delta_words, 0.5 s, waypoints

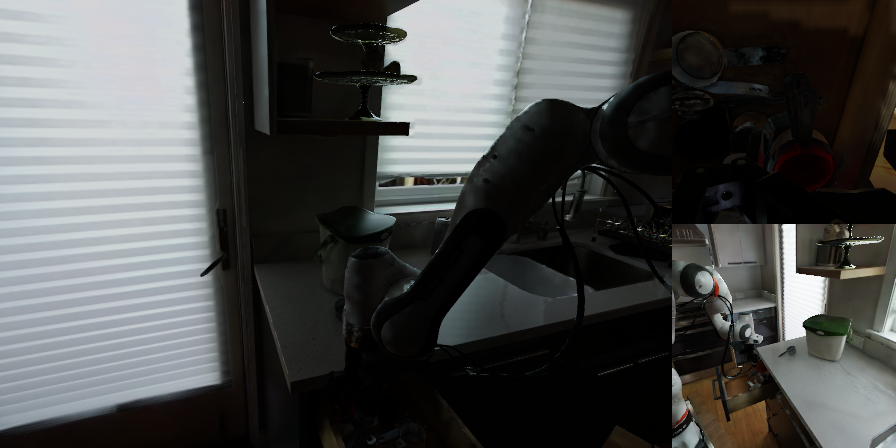R 67 576 573, 0 100 -1, -86 0 -51, 88. Camera 541, 1 30 95, 100 -3 0

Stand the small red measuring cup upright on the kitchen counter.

R left 4 away 4 tipaway 1
